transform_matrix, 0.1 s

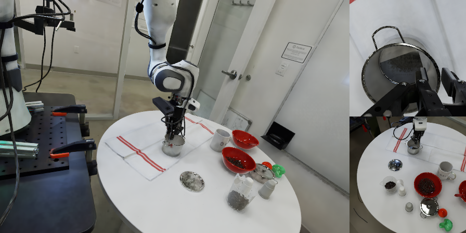R 566 46 57, 0 0 -100, -1 100 0, 26. Camera 132 -523 490, 55 72 -42, 84 -48 26
matrix: -1.000 -0.005 -0.002 0.566 -0.005 1.000 0.001 0.046 0.002 0.001 -1.000 0.057; gripper: 0.026

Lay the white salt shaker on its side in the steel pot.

matrix: -1.000 -0.005 -0.002 0.566 -0.005 1.000 0.001 0.047 0.002 0.001 -1.000 0.058; gripper: 0.042
